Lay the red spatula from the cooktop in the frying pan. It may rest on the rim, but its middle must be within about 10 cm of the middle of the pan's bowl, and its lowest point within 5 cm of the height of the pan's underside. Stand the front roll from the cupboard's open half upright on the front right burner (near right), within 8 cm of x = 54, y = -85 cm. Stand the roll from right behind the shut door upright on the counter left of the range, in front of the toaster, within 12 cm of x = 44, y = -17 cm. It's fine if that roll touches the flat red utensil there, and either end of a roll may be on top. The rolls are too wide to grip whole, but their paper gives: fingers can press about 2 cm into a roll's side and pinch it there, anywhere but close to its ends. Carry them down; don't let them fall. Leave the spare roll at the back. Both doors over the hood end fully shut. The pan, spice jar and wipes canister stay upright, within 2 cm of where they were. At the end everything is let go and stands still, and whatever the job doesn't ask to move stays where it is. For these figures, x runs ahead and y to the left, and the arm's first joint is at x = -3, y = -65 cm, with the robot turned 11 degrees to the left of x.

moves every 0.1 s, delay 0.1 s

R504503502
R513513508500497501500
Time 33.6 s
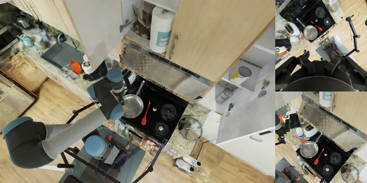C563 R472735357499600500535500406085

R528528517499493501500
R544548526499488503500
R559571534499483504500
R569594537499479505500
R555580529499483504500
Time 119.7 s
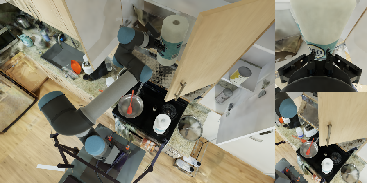C563 R538668415569561539550500413037

R499503500
R500502500
hold
hold
hold
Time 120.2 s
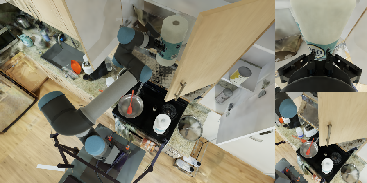C563 R537669415568562539550500413037

R496501497499499500490
R485505486497495500490
R467511471495490501490
R446520454492483503490
R424531438490477504490
R405545427489472505490
R421539441492477503490
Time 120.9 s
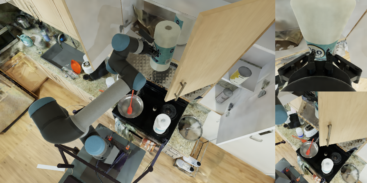C563 R525673406562566543560496420037

R411550439493475503490
R403560439494473503490
R422550453496478502490
R415560453496476502490
R414566457498476502490
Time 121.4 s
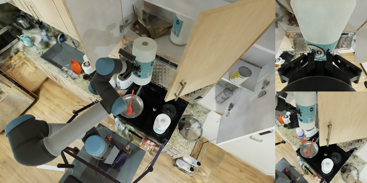C563 R497688388546572552579493439037

R414571460499476502490
R422568466500478502490
R439555475500483501490
R460538485500489500490
R477522492500493500490
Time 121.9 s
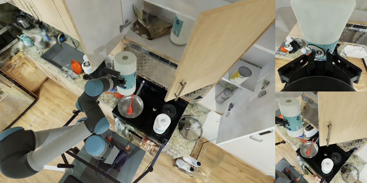C563 R473707377532573560591494459037

R489512496500497500490
R496505498
R499502499
hold
hold
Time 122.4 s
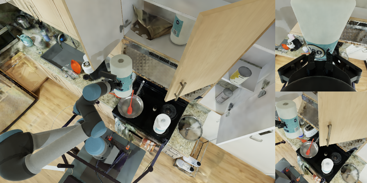C563 R469711376529573562593494463037

hold
R502504503500498500490
R504516512499494501490
R507534524498488502490
R508557538496480503490
R506581549496473504490
R498604556496466505490
R487623557497461506490
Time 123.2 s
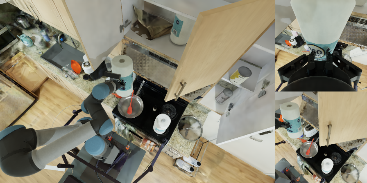C563 R471723384518575563597496477037

R485600543499469505490
R472608538500466505490
R458613531502465506490
R443622524505462507490
R451597516504470506490
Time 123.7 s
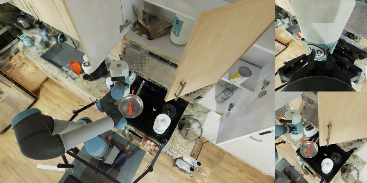C563 R466757398491576564599501513037

R441594508506470506490
R435587499507471507490
R428583493509471507490
R427574488509473507490
R434560486509477506490
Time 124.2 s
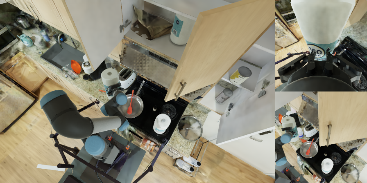C563 R447788401463570561588506547037

R448543487507483505490
R465527491505489503490
R479515494503494502490
R488508497501497501490
R493504498
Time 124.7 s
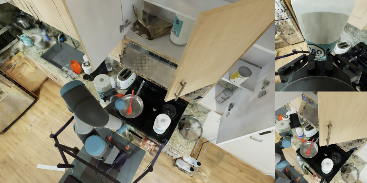C563 R435798398452564560581505559037

R496503499
R497502500
R498501500
hold
hold
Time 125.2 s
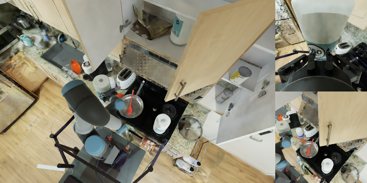C563 R434799398452564559580505559037

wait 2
R502501503
R506504509
R513509519
R520517531
R526527544500501498490
R530538556
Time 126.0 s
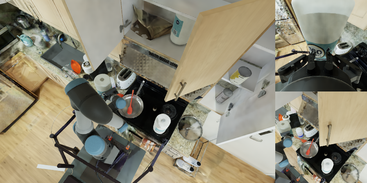C563 R436801401451564559580506560037

R532551566500501497490
R530566574500502497490
R526581579500502497490
R519596580500502498490
R509610578501503498490
